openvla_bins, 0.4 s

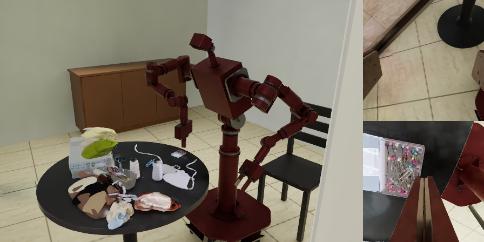R 13 146 1945, 0 94 35, 48 -30 82, 0. L 308 340 1704, -58 81 -8, -29 -11 95, 74. Base. Camera 850, 0 -94 -34

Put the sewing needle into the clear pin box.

117 130 130 127 134 132 153 128 128 128 128 128 128 255 128 128 128
